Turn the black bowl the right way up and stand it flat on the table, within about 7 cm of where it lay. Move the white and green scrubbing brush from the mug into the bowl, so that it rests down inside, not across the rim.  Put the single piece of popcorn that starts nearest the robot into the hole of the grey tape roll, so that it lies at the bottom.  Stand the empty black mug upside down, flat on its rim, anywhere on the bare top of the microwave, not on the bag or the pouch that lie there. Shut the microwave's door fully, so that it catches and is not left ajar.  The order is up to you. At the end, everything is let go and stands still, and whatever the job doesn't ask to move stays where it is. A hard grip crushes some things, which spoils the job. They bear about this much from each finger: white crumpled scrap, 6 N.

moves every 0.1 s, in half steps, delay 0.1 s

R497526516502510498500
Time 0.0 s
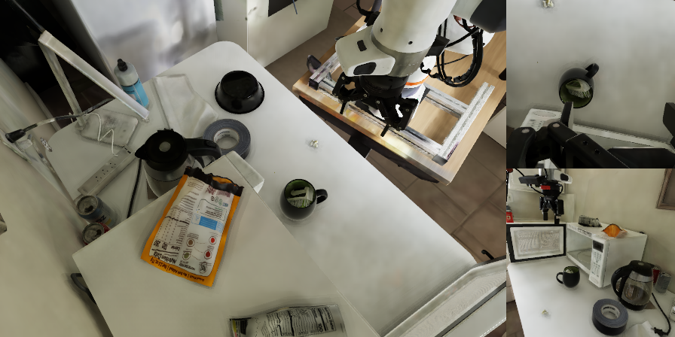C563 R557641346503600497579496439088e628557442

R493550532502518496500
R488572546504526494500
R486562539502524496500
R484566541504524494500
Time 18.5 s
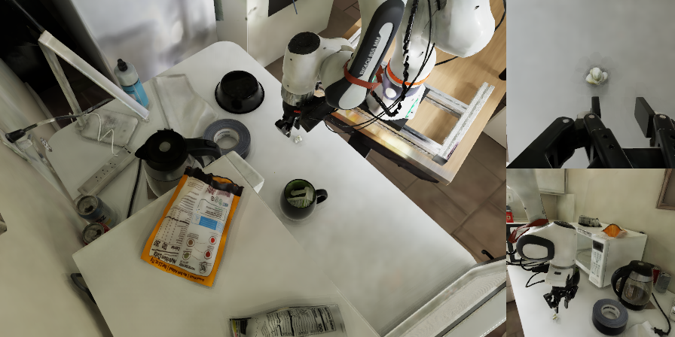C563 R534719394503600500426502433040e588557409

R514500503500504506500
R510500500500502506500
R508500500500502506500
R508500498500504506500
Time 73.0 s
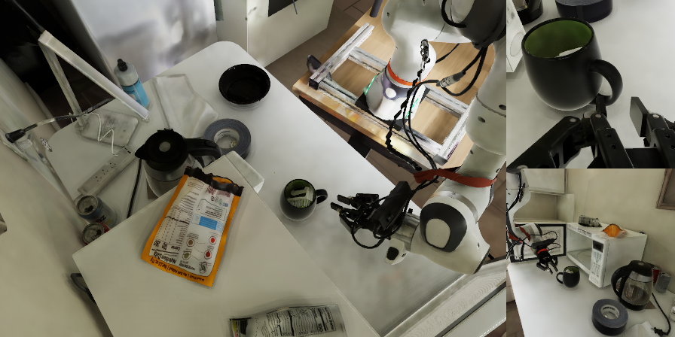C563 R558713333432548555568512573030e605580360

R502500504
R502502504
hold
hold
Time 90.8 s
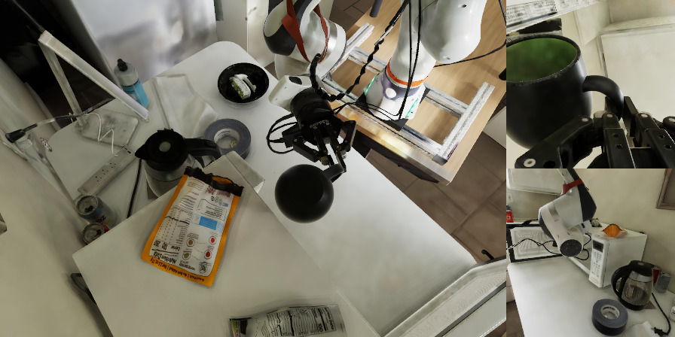C563 R541634314519485403595479522013e599554413

R462468410482522511490
R463474424484518509490
R459480418484518511490
R450484412482520511490
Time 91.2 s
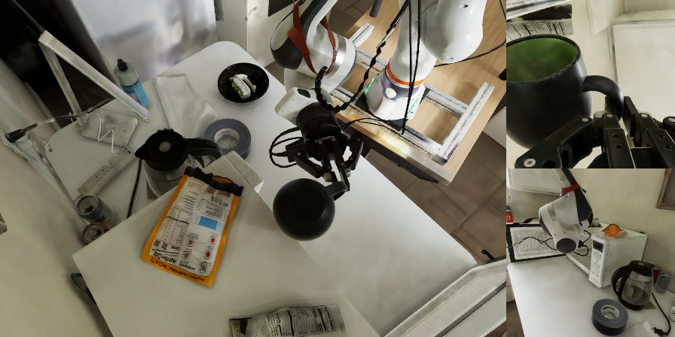C563 R540632304512480403597483516013e597555411

R444486406482520511490
R450488414484516509490
R453500424486516509490
R453506436486516507490
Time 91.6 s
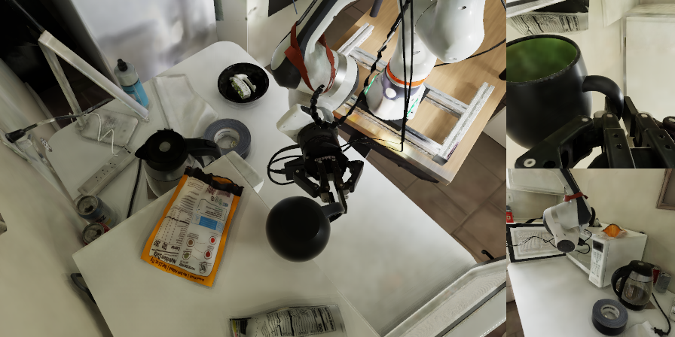C563 R537632294506474404599487510013e592556407

R454510444486516507490
R458510450486516507490
R462506456488514505490
R466500461488512505490
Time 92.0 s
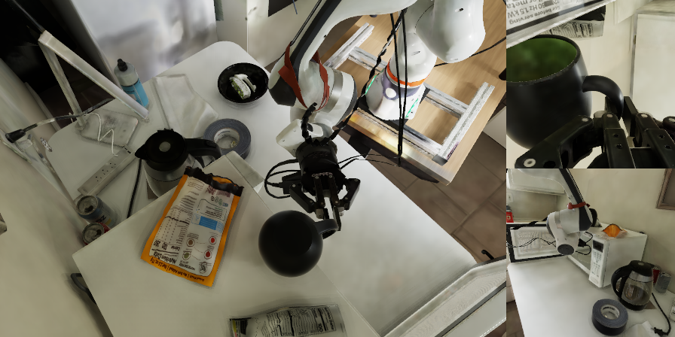C563 R534636289501471404599489504013e585559404

R467494465488510505490
R469492467488510505490
R469490469488510505490
R471492471488510505490e477518471
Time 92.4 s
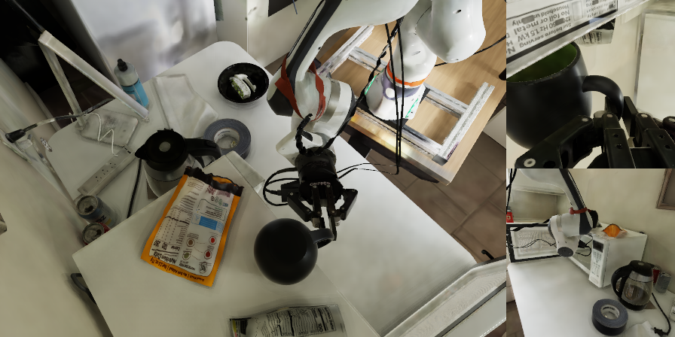C563 R533638286498469405600490501013e582561402

R475488475488508505490e483516473
R477488479490506506490
R477486485492504506490
R474484489492504506490
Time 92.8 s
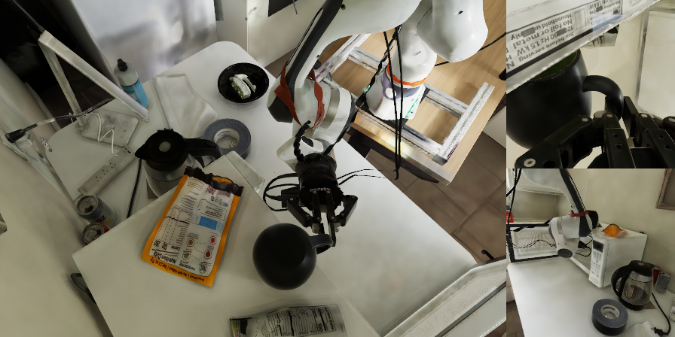C563 R533638284498468405600491501013e581562400

R474484491492506504490
R476484491494506504490
R480488489494504504490
R488492492
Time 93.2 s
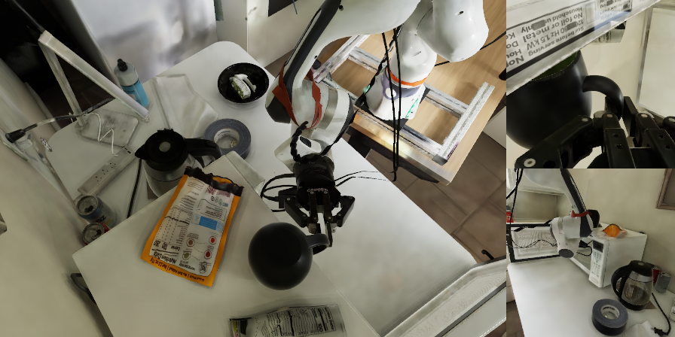C563 R530637283496466406600492499013e580562399

R494498494
hold
hold
hold
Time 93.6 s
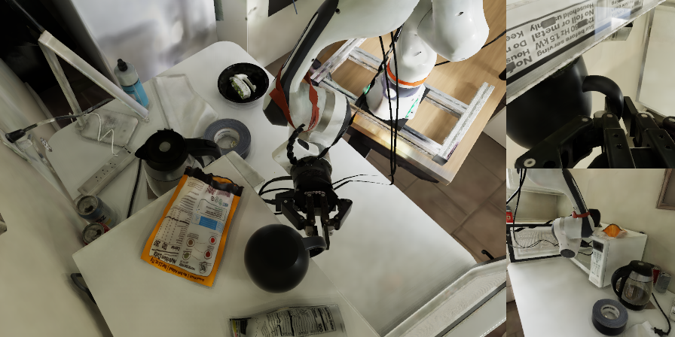C563 R529636282496464407600493499013e579563398

hold
R502496502
R502496502
R502506504
R502514504
R504520504
R504524504
R504526504
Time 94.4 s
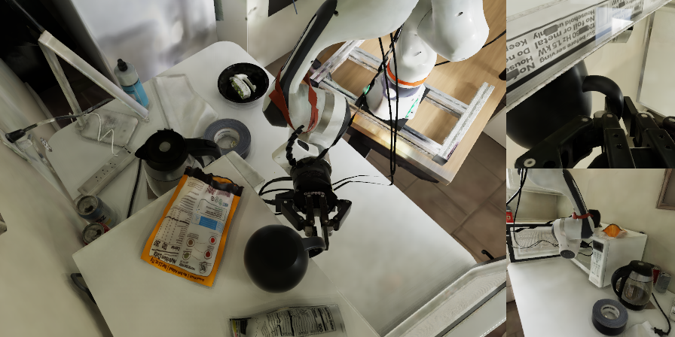C563 R529638282496464407600493498013e578564398

R504522502
R504522502e499506486
R504520502e501506484
R506514500502498500514
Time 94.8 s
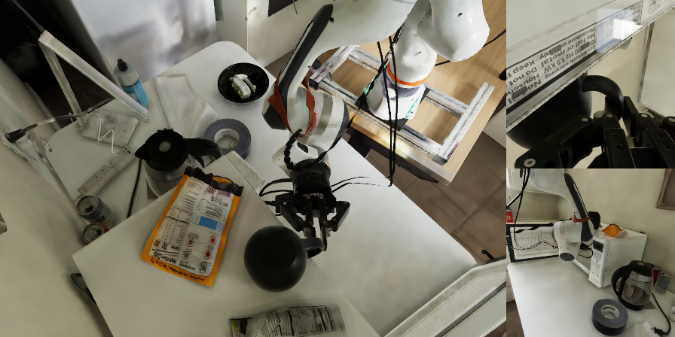C563 R529641283495464407600493498013e577565397

R506510498502498500514
R504504498502500500514
R502510500504500498506
R502516502
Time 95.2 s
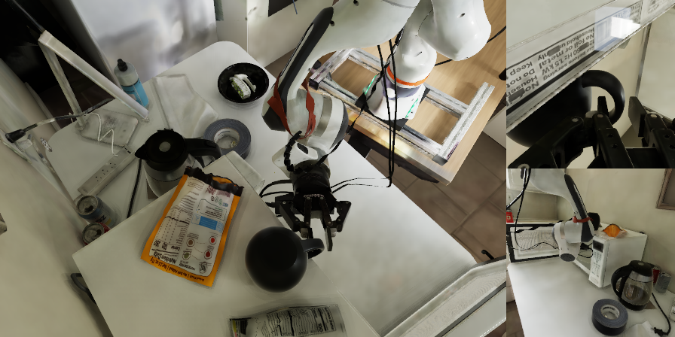C563 R530640282496463407600494498027e577565395

R502518504506500496500
R504518504506500496500
R504518502504500496500
R504514502
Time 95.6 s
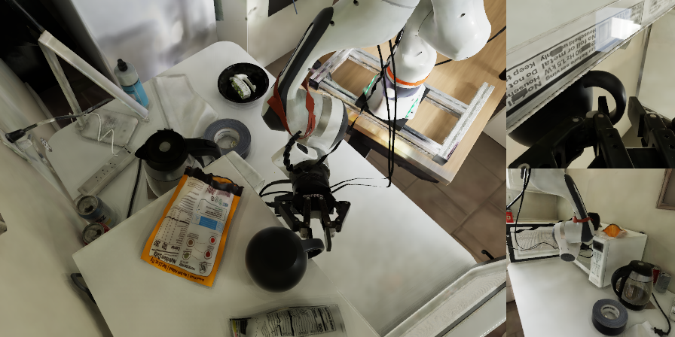C563 R530641283496464407600494498026e577565395

R502510502
R500506500
hold
hold
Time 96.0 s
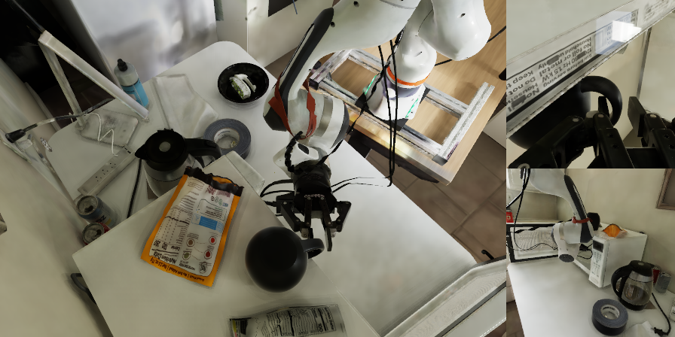C563 R530642283496465406600493498026e577565395

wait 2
R500504510
R499508522
R500516542
R503520562
R511512583508498498500
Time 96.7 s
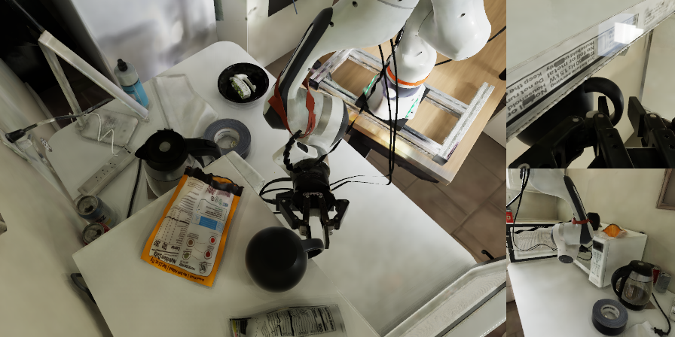C563 R529645286494466406600491497026e577565396

R516500599518500495500
R519486581516498497500
R533464579526498493500
R547450578534494489500
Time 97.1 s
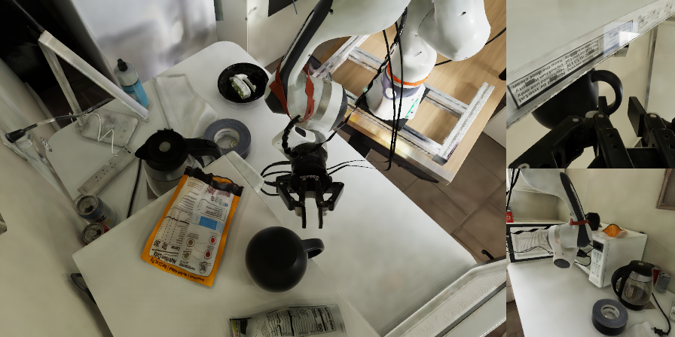C563 R529647297491474404599488495026e583561402

R545454564530494491500
R559442567534492489500
R571440565541492488500
R588440558545488484500
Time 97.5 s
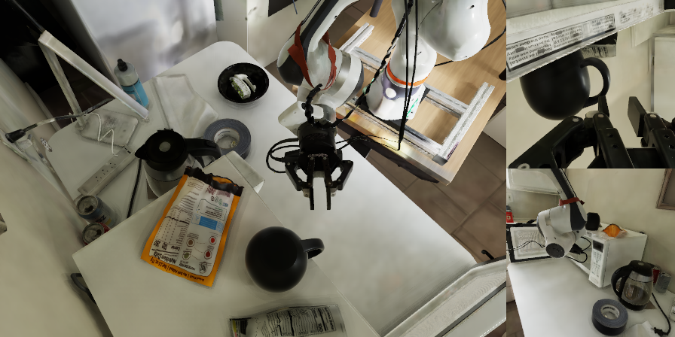C563 R533642304493491401598480495026e601555412

R600434548547486484500e699498626
R587446536534488491500e654508602
R589452524534490491473
R591462518536490490473
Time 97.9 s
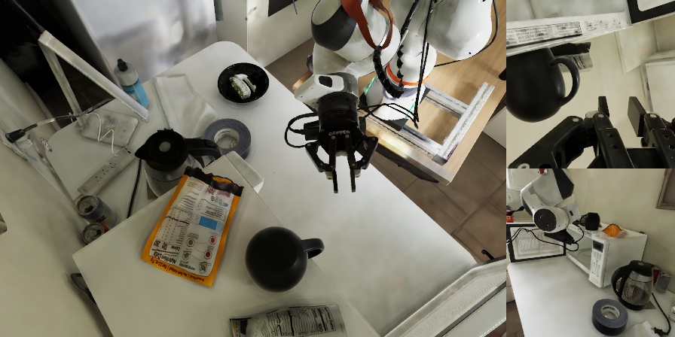C563 R545634308498512401596473495023e622553425

R580476513532490491477
R586476502534490493486
R590482496536490494495
R586488494536492494500
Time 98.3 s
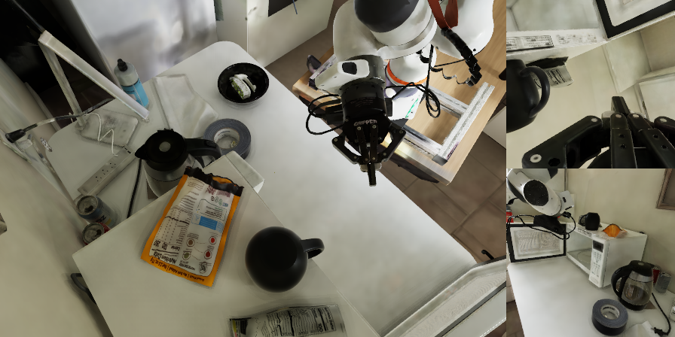C563 R556630308504528404594466495000e634557434

R589490486536494496500
R589492480536496497500
R591496474538496498500
R590500466538498500500
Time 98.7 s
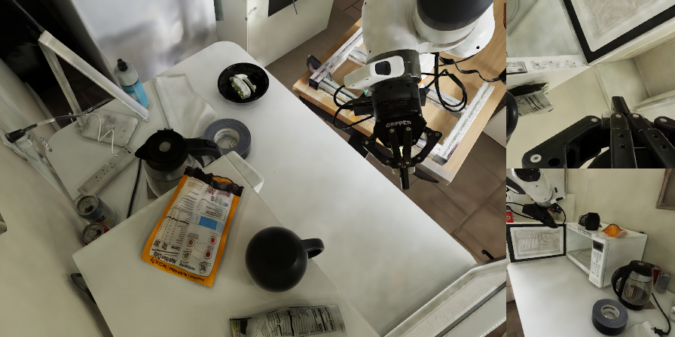C563 R570630305509544411592463491000e641560439

R588504462538500502500
R584508457536500501500
R561506467528500503500
R560510464528502503500
